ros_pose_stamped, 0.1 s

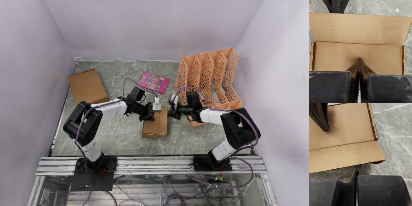R 279 -75 55, 23 85 -47, 97 -26 -1, 0. L 239 12 69, -7 -79 -60, -100 7 3, 0. Camera -186 43 943, 52 -4 -85, -1 -100 4
right_pose: {position: {x: 0.2788, y: -0.0749, z: 0.0549}, orientation: {x: -0.682, y: -0.521, z: -0.406, w: 0.314}}
right_gripper: {position: 0.0000}
left_pose: {position: {x: 0.2395, y: 0.0125, z: 0.0694}, orientation: {x: 0.615, y: -0.650, z: 0.294, w: 0.334}}
left_gripper: {position: 0.0000}

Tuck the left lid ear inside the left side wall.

right_pose: {position: {x: 0.2889, y: -0.0739, z: 0.0542}, orientation: {x: -0.690, y: -0.514, z: -0.406, w: 0.307}}
